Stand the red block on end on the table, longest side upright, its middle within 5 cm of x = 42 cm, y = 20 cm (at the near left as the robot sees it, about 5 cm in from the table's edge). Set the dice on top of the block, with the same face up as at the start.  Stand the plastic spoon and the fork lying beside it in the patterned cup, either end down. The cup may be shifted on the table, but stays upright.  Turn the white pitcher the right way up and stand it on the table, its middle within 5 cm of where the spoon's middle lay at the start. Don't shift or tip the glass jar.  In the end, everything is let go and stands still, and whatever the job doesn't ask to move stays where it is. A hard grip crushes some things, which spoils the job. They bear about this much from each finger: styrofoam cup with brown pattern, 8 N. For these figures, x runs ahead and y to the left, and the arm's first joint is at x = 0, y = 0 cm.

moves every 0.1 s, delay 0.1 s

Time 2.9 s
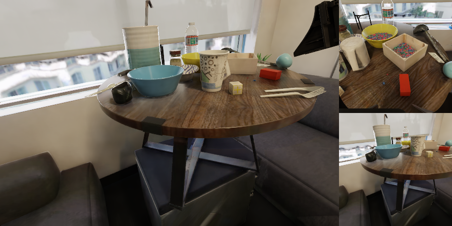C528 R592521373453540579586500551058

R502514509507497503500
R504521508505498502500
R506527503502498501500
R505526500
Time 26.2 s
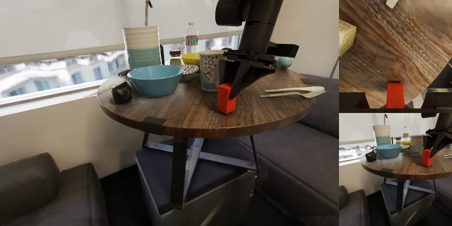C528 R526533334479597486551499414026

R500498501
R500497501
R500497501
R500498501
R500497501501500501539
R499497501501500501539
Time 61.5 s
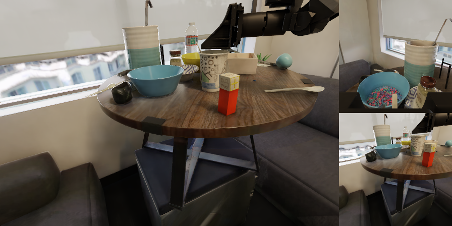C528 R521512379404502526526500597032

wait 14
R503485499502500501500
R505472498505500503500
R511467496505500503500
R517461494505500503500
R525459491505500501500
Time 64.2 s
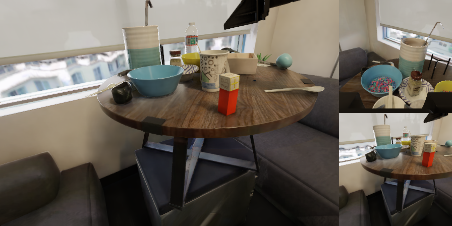C528 R537501377406521529528495596032

R539526483490496471500
R540535482489497470505
R541540483489498469505
R543539485490498469505
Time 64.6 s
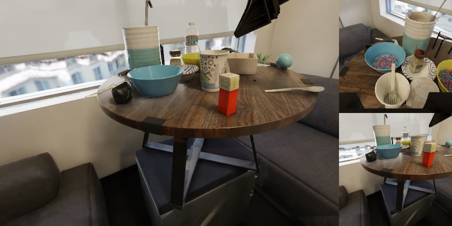C528 R545507374414546523523496597036

R544541486490498468500
R546539484490499467500
R546535483491498467500
R545530482492498468500
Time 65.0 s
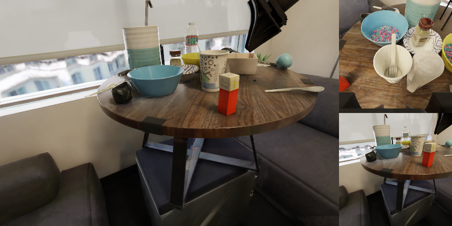C528 R555517372430569518522497597038

R544528482492497468500
R542526481492497468500
R538523481493496470500
R531516482494496476500
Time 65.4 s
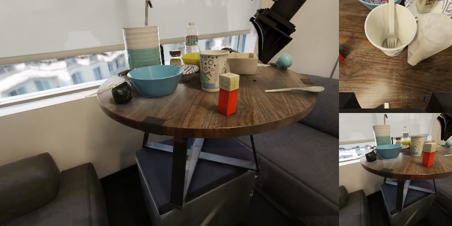C528 R566524370452587513522497598038

R528512484495496480500
R525507488496497483500
R521506491497497485500
R517504492497497488500
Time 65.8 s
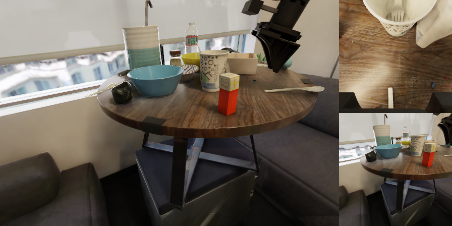C528 R572529366468595508520498598038

R514503491497497490500
R512503491497497491500
R511502491497497492500
R511503491497497492500
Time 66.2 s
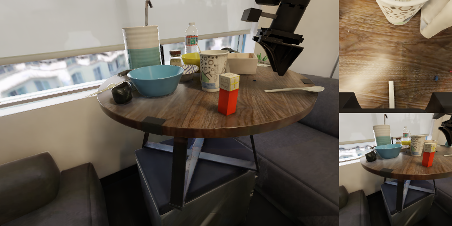C528 R575531365477597506519499598038

R510502492497497493500
R508500494498497495500
R506499495498497497500
R505498495498497498500
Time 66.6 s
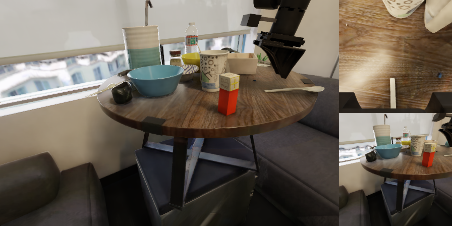C528 R576532364481598505519499598038

R504498495498497498500
R504498495498497498500
R504497496499497498500
R502497498
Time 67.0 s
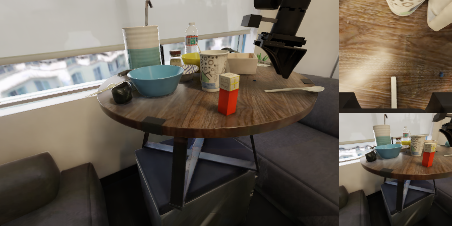C528 R577532363482598503518500598038

R501498499
R500498500
R499498501
R499498501
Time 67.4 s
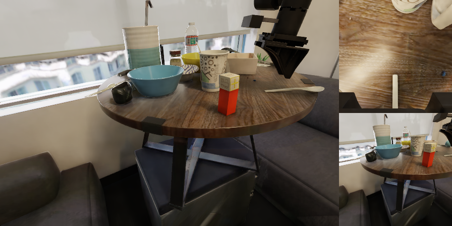C528 R578532362483599502516500599038

R499498501
R499498501
R499498501
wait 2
R499502501
R498504501
R498507501
R497510501
R497513501
R497514502
R498517501
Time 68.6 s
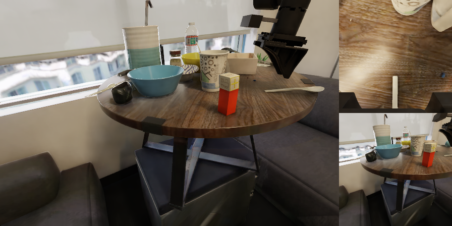C528 R577532363483599503515500599038

R498520500
R499523499
R499526498
R500527497
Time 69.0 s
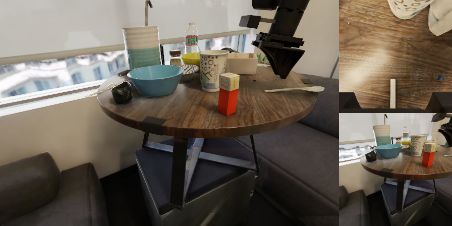C528 R576533364482598505515498599038

R500525497
R501524497
R501524497
R502525497
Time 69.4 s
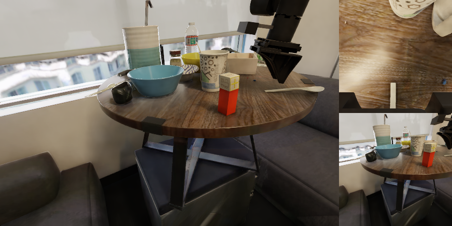C528 R575536364482598504514498599038

R502526497
R502526496
R502526497
R502525496
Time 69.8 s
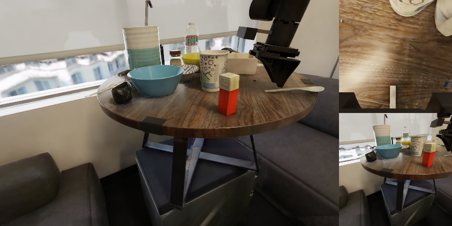C528 R575539364482598504514498599038

R502525497
R502526496
R502526496
R502526496
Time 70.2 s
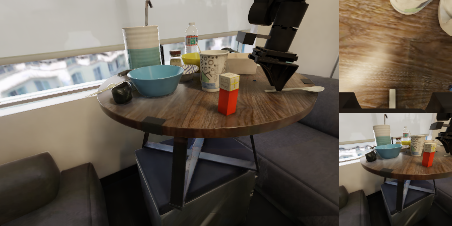C528 R575542364482598504514498599038

R502525496
R502525496
R500500500500500500500
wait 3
R500501500500500500462
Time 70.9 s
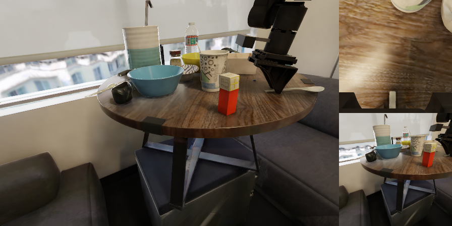C528 R575543364482598504514498599038

R500501500500500500462
R500501500500500500475
R500501500500500500492
R500501500500500500492
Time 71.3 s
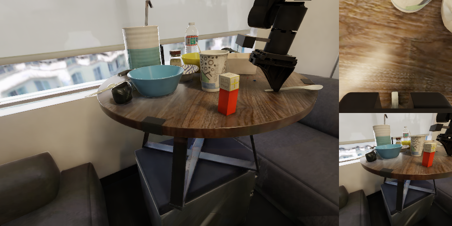C528 R575543364482598504514498599009

R500501500500500500492
R498489503501500502492
R496478506503500503492
R493465507504501506492
R492455506505502508492
R489448502504504513492
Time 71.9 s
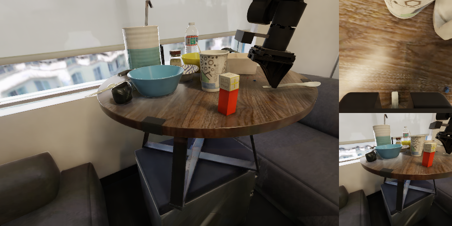C528 R574540366481598506514496599009

R486443501504506516492
R481443499503508521492
R476446497502510525492
R474449497502511527492
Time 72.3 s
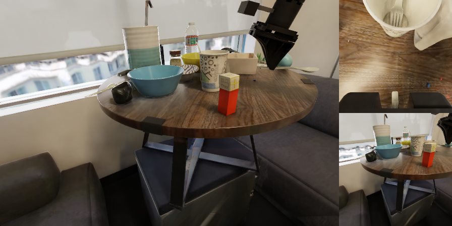C528 R570526367470594513518492598009

R472449500504512529492
R471449504506512530492
R471451505506512530492
R470453506506511530492
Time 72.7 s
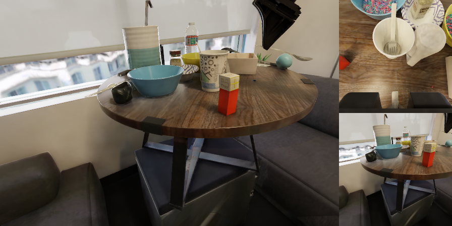C528 R563514367453586521528492596009

R469454508507511530492
R469454507508511530492
R468451507510511530492
R469448508511510530492
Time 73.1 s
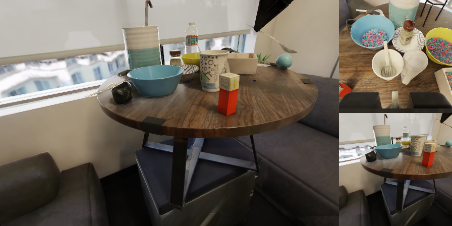C528 R555502370436568536543493590009

R466446507513509530492
R467446508514510530492
R470448509514511529492
R472457512514512527492
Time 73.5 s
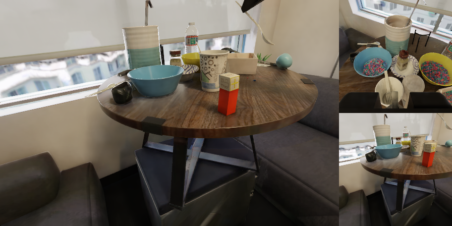C528 R545490371425546548552495586009

R473464515515512526492
R475476516514512524492
R478483516513511521492
R482490516510510518492
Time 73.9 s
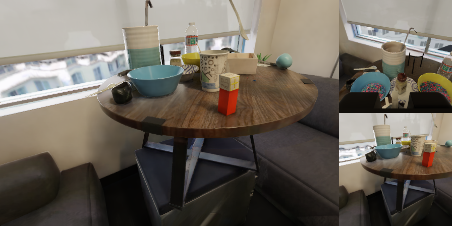C528 R535483374423523559560496580009

R485494515509509515492
R489499512507507513492
R492499509506506511492
R493499507505505510492
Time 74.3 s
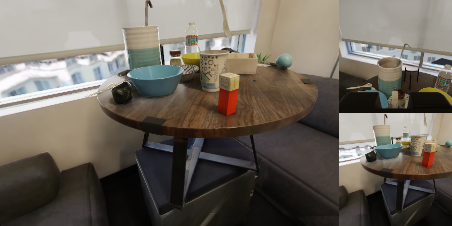C528 R530480378425507566566496575009

R495500505504504508492
R494502505504504508492
R493504504504504508492
R495508503503503506492
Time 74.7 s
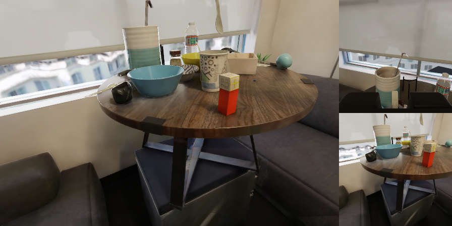C528 R527476379428496569569497572009

R498510502501502504492
R501510502
R502510502
R501512501
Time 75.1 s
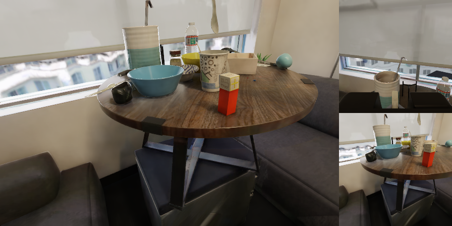C528 R526475380429492570570497571009

R501514501
R501513501
R501510501
R501504500
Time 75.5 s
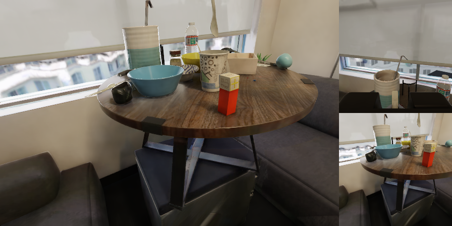C528 R526478380429492570571498571009

hold
R501497501
R501498501
hold
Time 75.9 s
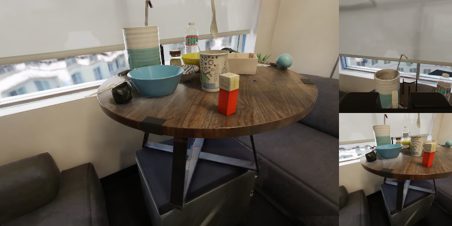C528 R526479380429492570571499571009

hold
R500507500
R500515499
R500530500
R499543500
R499536501
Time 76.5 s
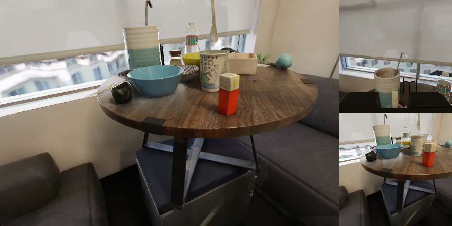C528 R526484380429492570571499571009

R499534501
R500526501
R500515501503500502492
R500519500
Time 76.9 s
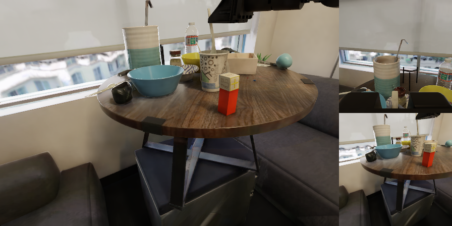C528 R526497380429495571571499571009

R499517500
R499517501
R500516501
R500514501
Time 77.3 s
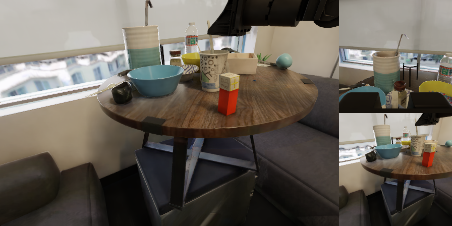C528 R526504380429494570571499571009

R500509500
R500507500
R500508500
R500509501
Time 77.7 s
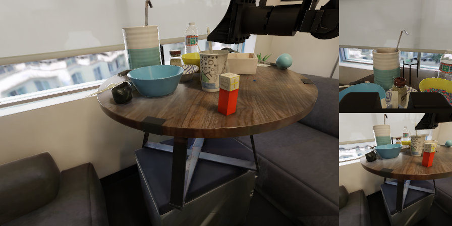C528 R526508380429494570571499571009

R500509501
R501508500
R500507500
R500505500
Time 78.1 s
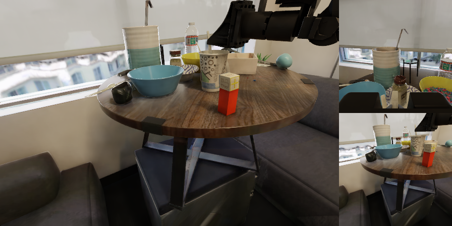C528 R526510380429493570571499571009

R500504500
R500504500
R500503500
R501504501500500500524
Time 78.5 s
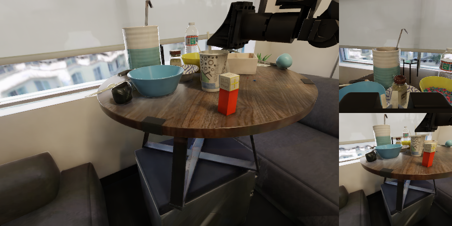C528 R526510380429492570571499571009

R501505501500500499524
R501505500500500499521
R500503499
hold
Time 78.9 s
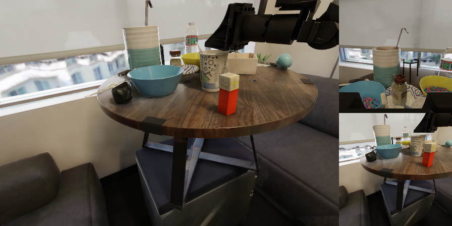C528 R526511380429493570571499571032

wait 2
R502487498502500501500
R503474496503500503500
R508468492504500504500
R511460489504500504500
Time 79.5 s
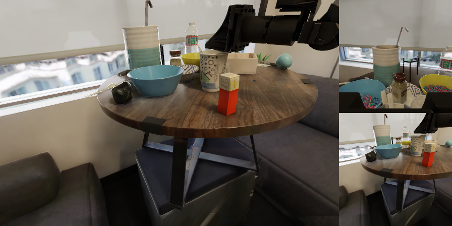C528 R527512379429494570571499571032

R518456485504500504500
R522455483504500503500
R531467483500499500500
R537478484497498496500
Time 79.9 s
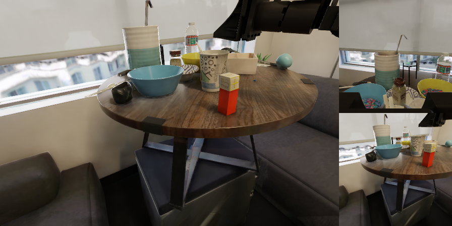C528 R532504374430490570571499571032

R541498490493498492500
R540513494491498490500
R530521493490496489500
R520533494489496489500
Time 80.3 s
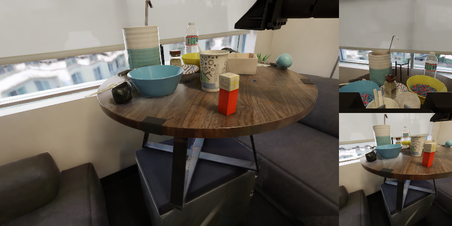C528 R545502373432496573573498568032

R513537497490496490500
R511539500491497491500
R508534501493497492500
R505537504493498493500
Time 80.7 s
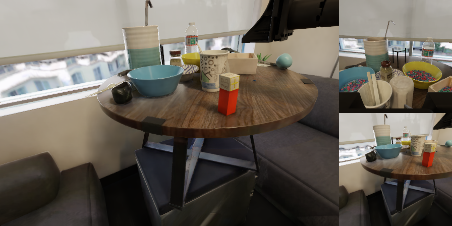C528 R551511374432507573573499568032

R501532506495499494500
R499528508496499495500
R498518510499499497500
R497502510
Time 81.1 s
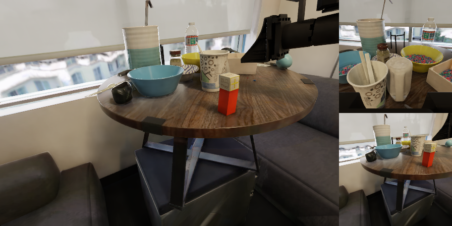C528 R552525374434518573574500567032

R496494512504499501500
R495490513505499502500
R494491513505499502500
R495493512504499501500
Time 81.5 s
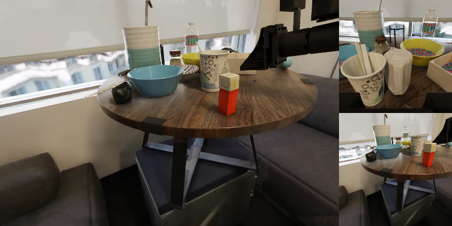C528 R552529375434521573574500567032

R495493512504500501500
R495492513504500501500
R495491513504500501500
R495489511504499501500
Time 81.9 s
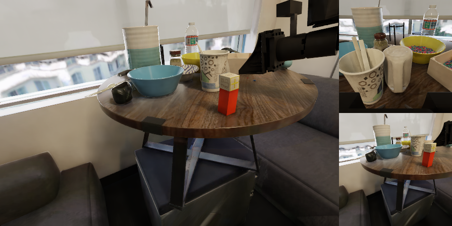C528 R552532375434522572574500567032

R495487511504499501500
R495485510504499502500
R496486510504499502500
R496487509504499501500
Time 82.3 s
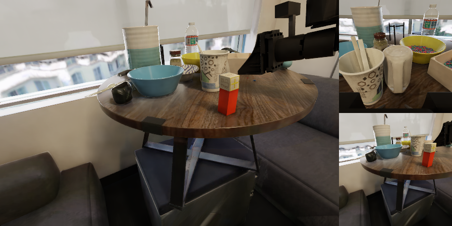C528 R552532376434522572574500567032

R496487509504499501500
R497489508504499501500
R498493505
R499497501
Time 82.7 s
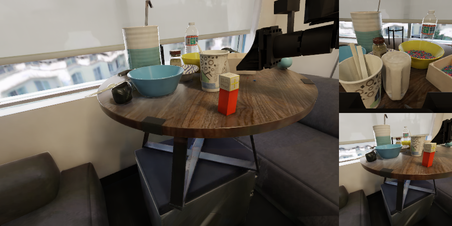C528 R551529378435518573574499567032

hold
hold
hold
hold
R494500506
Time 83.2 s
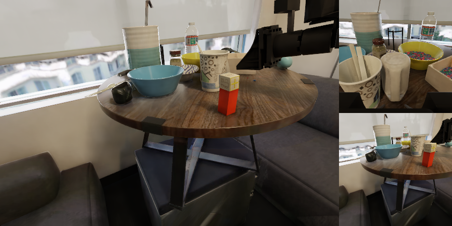C528 R551529378434518573574498567032

R489500512501500501500
R485504517
R485509516
R487512513
